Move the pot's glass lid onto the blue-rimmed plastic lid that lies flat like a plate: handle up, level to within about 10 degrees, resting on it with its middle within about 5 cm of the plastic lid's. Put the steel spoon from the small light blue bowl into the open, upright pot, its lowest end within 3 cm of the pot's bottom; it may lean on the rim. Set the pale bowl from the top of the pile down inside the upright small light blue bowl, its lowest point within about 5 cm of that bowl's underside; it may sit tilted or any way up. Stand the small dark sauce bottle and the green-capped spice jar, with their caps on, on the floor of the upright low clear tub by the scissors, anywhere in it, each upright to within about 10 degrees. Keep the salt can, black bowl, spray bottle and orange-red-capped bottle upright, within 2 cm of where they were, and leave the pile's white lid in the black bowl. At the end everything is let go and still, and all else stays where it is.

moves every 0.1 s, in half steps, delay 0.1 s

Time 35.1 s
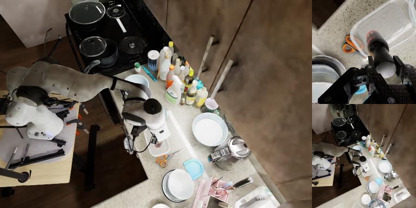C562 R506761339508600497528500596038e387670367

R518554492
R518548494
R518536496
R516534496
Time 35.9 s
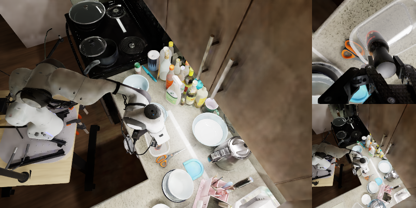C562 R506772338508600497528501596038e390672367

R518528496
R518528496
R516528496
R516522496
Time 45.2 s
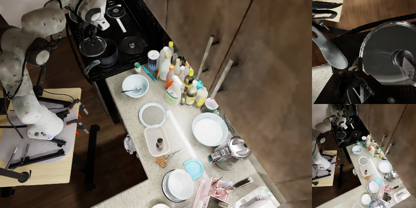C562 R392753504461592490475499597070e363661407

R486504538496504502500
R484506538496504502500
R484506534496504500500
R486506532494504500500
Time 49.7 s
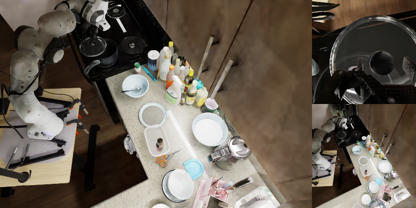C562 R388767516458590488475501597070e370671418

R498496494
R498492494
R500492496
R500496498
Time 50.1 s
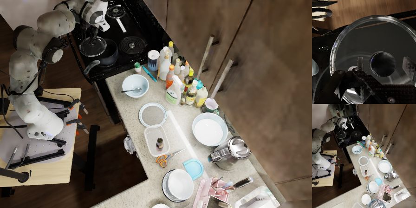C562 R388767515459591489474501597070e370671417

hold
hold
R496502504
R496500504
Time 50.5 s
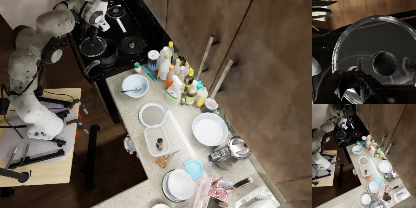C562 R388767515459591489475501597070e369670417

R498500504
hold
hold
hold
R500500502500500500460
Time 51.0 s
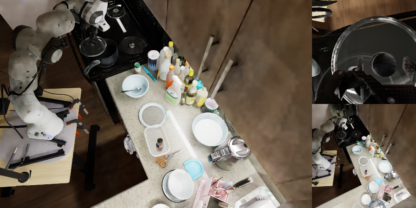C562 R388766515459590489475500597070e369670417

R500500502500500500460
R500500502500500500460
R500500502500500500460
R500498502500500500460
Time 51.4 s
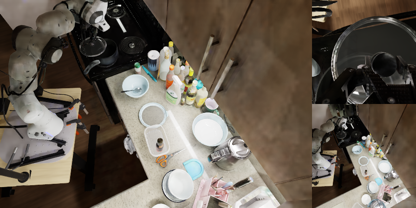C562 R388766515459590489475500597037e369670417

R500498502500500500464
R504478502500500500466
R506456502500500500466
R526432504500504500466
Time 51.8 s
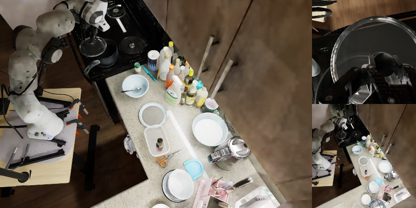C562 R388766515459590489475500597035e370670417

R546412504498508500490
R564410490496514502490
R574420478496520502490
R576440460496520502490
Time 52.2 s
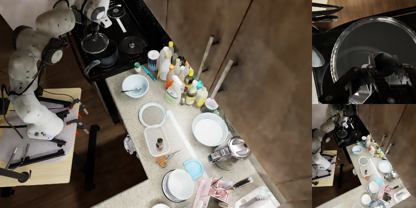C562 R396757516459591493479499598035e371670415

R572456446494520502490
R564466434494518502490
R558470428494514502490
R552474420496512502490
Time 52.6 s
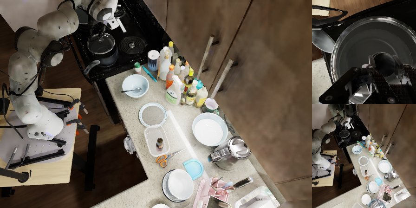C562 R407754510458591496488499599035e373669413

R548478414496510502490
R544480410496510502490
R544482408496512502490
R542482408496512502490
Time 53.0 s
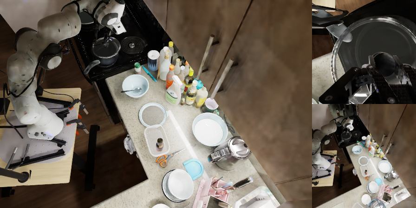C562 R417754500458591498494500600035e374668408

R542482408498512502490
R542482410498512502490
R542484412498512500490
R542484412498512500490
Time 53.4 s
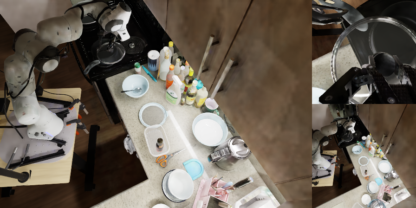C562 R426754489458591500501500600035e374666404

R542484414498514500490
R542484416500514500490
R542486418500514500490
R544486418500512500490
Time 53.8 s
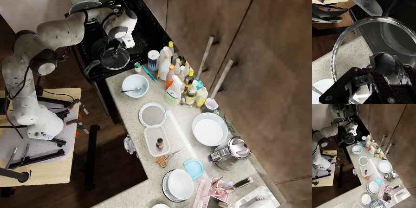C562 R435754477458591503508501600035e374664400

R544486420500512500490
R546486422500512500490
R544486422500514502490
R544486422500514502490
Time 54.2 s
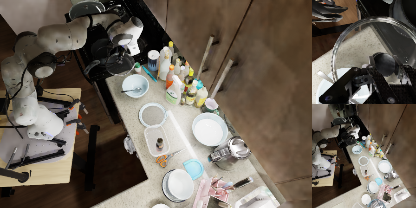C562 R445755464458591506515500599035e376664396

R544486422500514502490
R546486422500512502490
R546486424500512502490
R548486426500512502490
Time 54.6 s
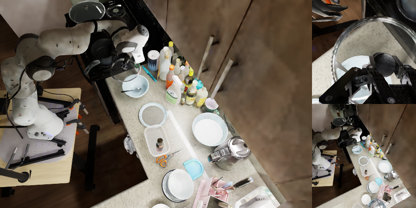C562 R452756454459591509522500598035e377664393

R550486430500512504490
R554486432500512504490
R556486432500512504490
R558488432500512504490
